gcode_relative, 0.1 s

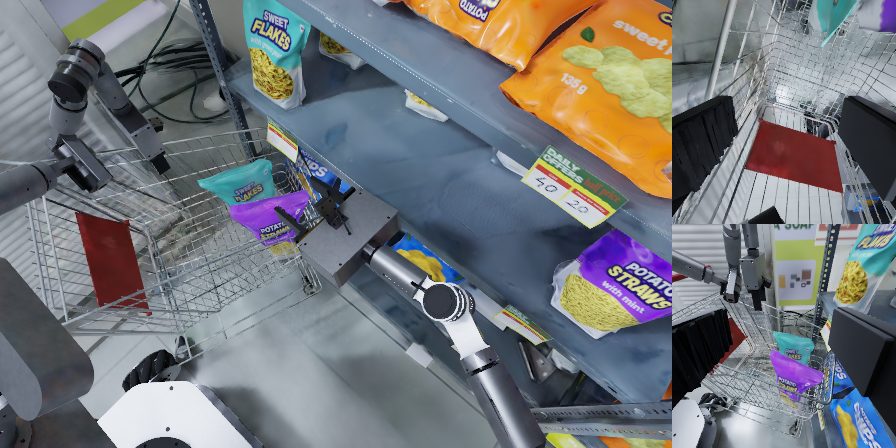R 450 29 163, 4 95 -30, 100 -5 -1, 72. L 364 431 -12, -3 1 -100, -11 -99 0, 72. Camera 242 -239 809, 30 27 -91, 67 -75 0

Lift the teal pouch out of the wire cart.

T2 G91 G1 X16.5 Y-18.5 Z-6.5 A-0.8 B0.1 C-3.9 S71.9
